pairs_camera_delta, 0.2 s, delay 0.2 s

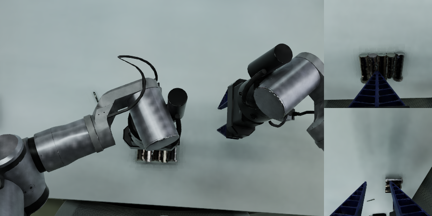R 136 24 1046, -24 23 94, -7 97 -25, 50. L -22 92 1096, 0 25 97, 100 5 -2, 2. Camera 1122, 0 -25 -97

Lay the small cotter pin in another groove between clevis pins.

R: position x=+0 y=+0 z=+0 rotation rx=+0.0 ry=+0.1 rz=+0.1 grip=+1 | L: position x=+0 y=+2 z=-1 rotation rx=-0.1 ry=-0.5 rz=+0.1 grip=+15
